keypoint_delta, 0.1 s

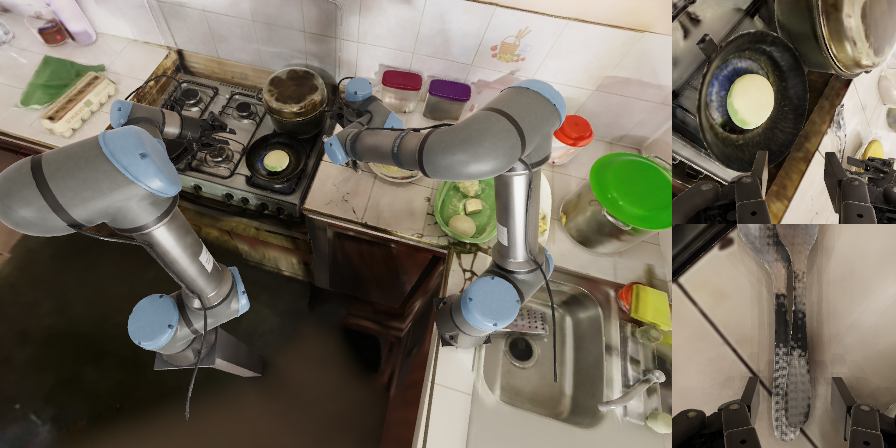R 66 983 765, 0 100 0, 81 0 58, 50. L -334 853 748, 65 67 36, 59 -74 32, 41. Camera 1160, 0 89 46, 100 -1 0

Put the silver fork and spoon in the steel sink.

R500510500504499503496499498 L500500500498504498503497501
